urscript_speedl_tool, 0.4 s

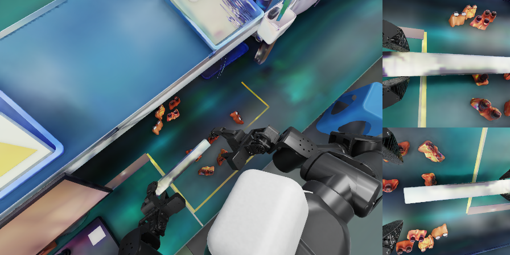R 97 852 174, -57 82 8, -54 -45 71, 92. L -131 902 7, 0 83 55, 62 43 -65, 42. Camera 1007, 0 96 29, 100 0 0

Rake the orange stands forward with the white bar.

speedl(in_tool([0.013, -0.004, 0.011, 0.01, -0.01, -0.06]), a=5) # right
rq_move(0) # right
speedl(in_tool([0.009, -0.006, 0.006, 0.00, 0.04, 0.07]), a=5) # left
rq_move(255) # left
